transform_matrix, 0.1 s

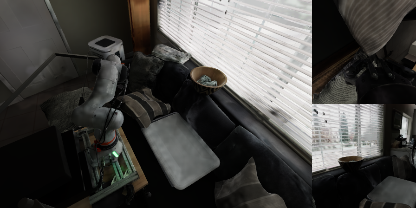R 126 567 201, -37 -31 -88, -42 -79 46, 22. Camera 38 -546 1257, 33 60 -73, 88 -48 0
matrix: 0.830 -0.417 -0.371 0.126 -0.534 -0.786 -0.311 0.567 -0.162 0.456 -0.875 0.201; gripper: 0.022

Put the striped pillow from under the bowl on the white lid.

matrix: 0.827 -0.470 -0.308 0.131 -0.552 -0.784 -0.285 0.583 -0.107 0.406 -0.908 0.176; gripper: 0.000
